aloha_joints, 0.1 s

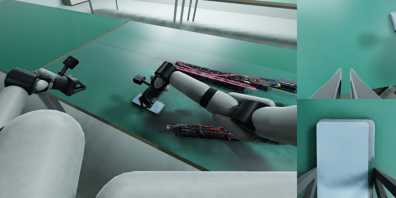R joints -34 4 -45 -81 8 68 -27, 563 70 14, 23 34 -91, 84 -55 0, 76. L joints 3 55 20 -115 22 46 -54, 557 356 115, 58 -43 -70, -60 -80 -1, 12. Torso joints 571. Base. Camera 63 58 535, 70 1 -71, 0 -100 -1
[0.045, 0.967, 0.347, -2.009, 0.392, 0.811, -0.935, 0.14, -0.601, 0.063, -0.777, -1.419, 0.136, 1.183, -0.463, 0.85, 0.571, 0.000, 0.000, 0.000]

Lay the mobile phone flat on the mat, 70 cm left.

[0.045, 0.967, 0.347, -2.009, 0.392, 0.811, -0.935, 0.15, -0.601, 0.058, -0.777, -1.417, 0.136, 1.183, -0.463, 0.39, 0.571, 0.000, 0.000, 0.000]
